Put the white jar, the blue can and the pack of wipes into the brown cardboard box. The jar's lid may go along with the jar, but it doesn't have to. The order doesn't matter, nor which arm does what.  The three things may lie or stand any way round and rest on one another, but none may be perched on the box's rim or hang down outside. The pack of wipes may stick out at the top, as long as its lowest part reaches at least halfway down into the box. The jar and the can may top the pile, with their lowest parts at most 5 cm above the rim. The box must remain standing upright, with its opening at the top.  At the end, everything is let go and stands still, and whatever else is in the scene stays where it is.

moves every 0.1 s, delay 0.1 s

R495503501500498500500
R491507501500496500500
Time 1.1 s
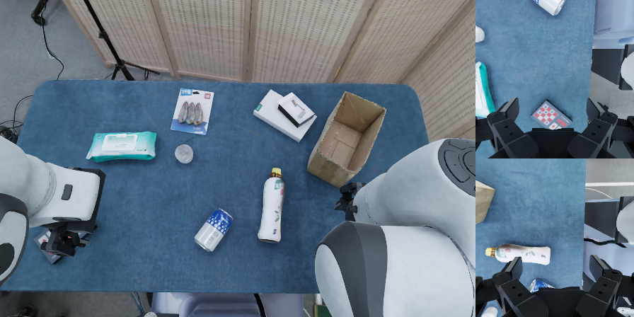C568 R557644270499600495496495400085e555557156 L433642277499600498497498400085e431556160

R479515503500491500500
R468523504501487500500
R461531505500484500500
R457535504500483501500
R457536504500482501500
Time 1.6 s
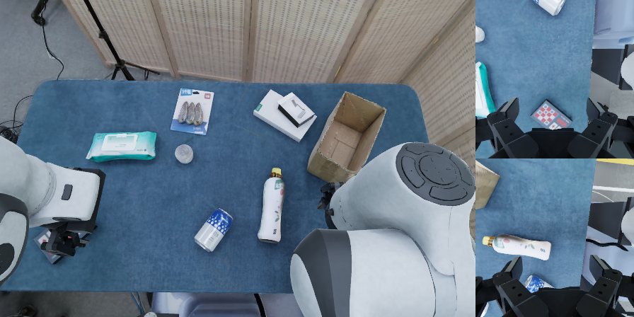C568 R549649272501600497508497400085e557556158 L433642277499600498497498400085e431556160

R458535505500482501500
R458534505499482501500
R458534505499482501500
R458534505499482502500
R458535505499483502500
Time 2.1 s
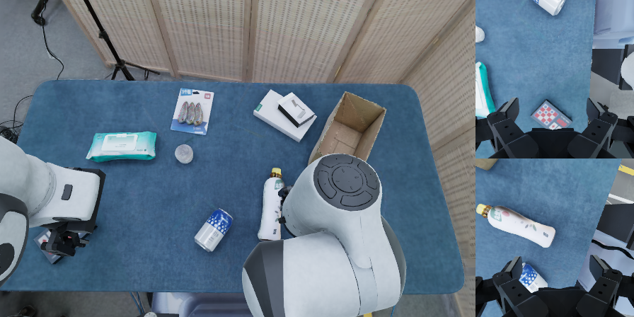C568 R534659274502600498530497405085e558552166 L433642277499600498497498400085e431556160

R458535504499483502500
R458535504499483502500
R458535504499482501500
R457534505499482501500
R457534506499482501500
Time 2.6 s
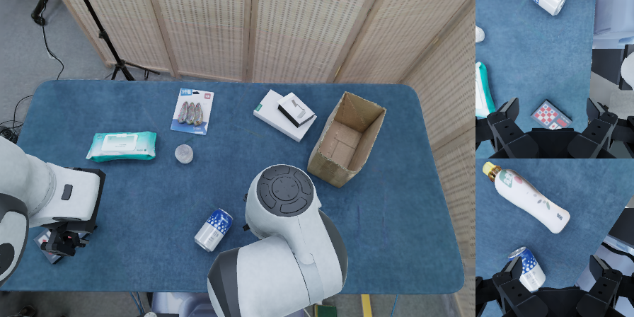C568 R520670276502600500550499413085e556550179 L433642277499600498497498400085e431556160

R457533508499482502500
R457534509498482501500
R458535509498483501500
R469527507498487501500
R472526507499488500500
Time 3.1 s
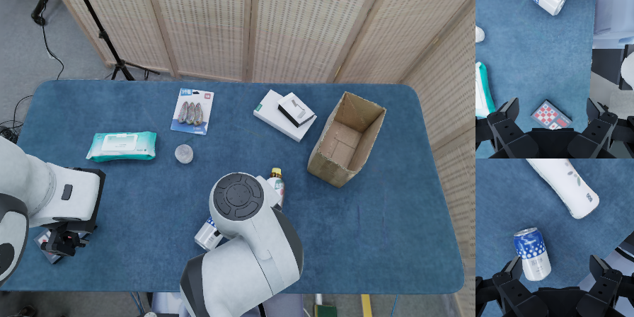C568 R505680277501600500566500425085e551549192 L433642277499600498497498400085e431556160

R475524507499488500500
R476523507500488500500
R482519506500491500500
R484517505500492499500
R486516505500492499500
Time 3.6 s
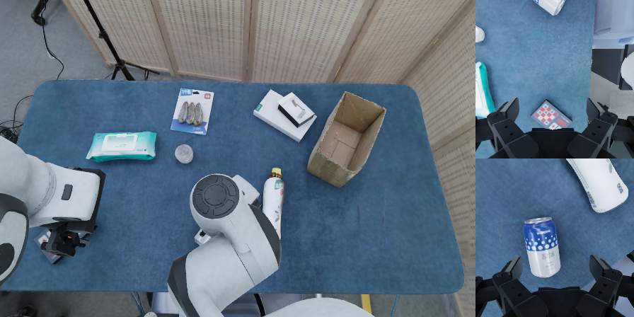C568 R497687278500600500574500433085e547550202 L433642277499600498497498400085e431556160

R486515505500492499500
R487514504500493500500
R488513503499494500500
R489513503500494500500
R490512503500494500500
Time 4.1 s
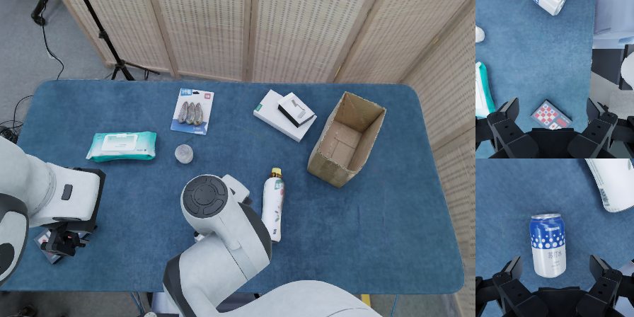C568 R493690279500600500578500438085e544551207 L433642277499600498497498400085e431556160

R490513503500494500500
R492511502500495500500
R494509502500496499500
R496507502500497499500
R496506502
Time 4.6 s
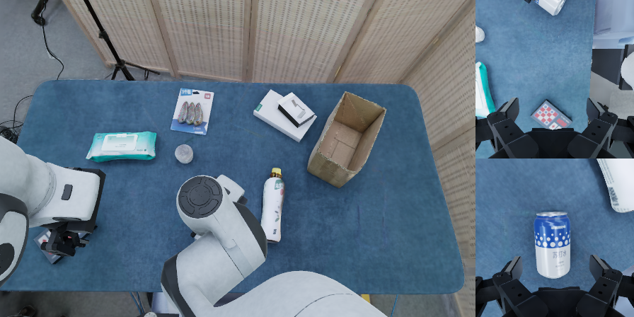C568 R491692280500600500580500440085e543552209 L433642277499600498497498400085e431556160

R497505502
R497505501
R497505501
R498504500
R499502500
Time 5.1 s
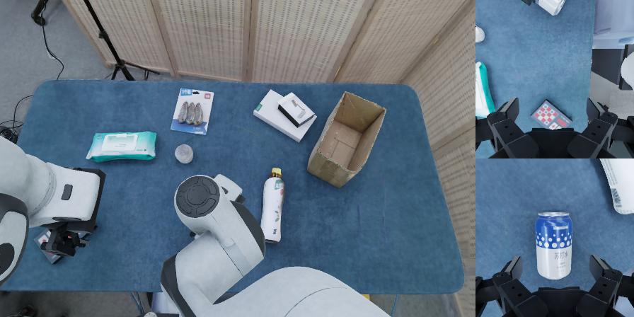C568 R490693280501600500582500442085e543552211 L433642277499600498497498400085e431556160

R499501500
hold
hold
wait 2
R501513500
R501525500
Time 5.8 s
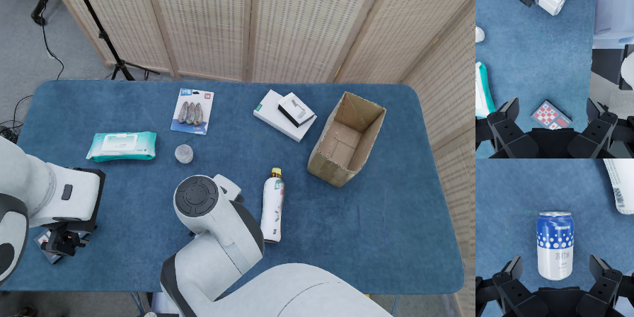C568 R490693280501600500582500442085e542553212 L433642277499600498497498400085e431556160

R501526499
R502530498
R503529499
R504526501
R504521502
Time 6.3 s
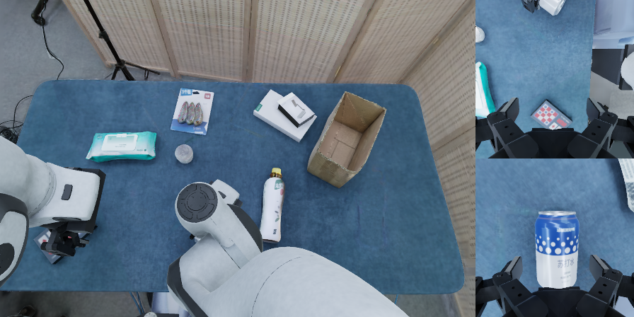C568 R489702280501600501582500443085e540555219 L433642277499600498497498400085e431556160

R503518502
R502514502
R501512502
R501511503
R501511503
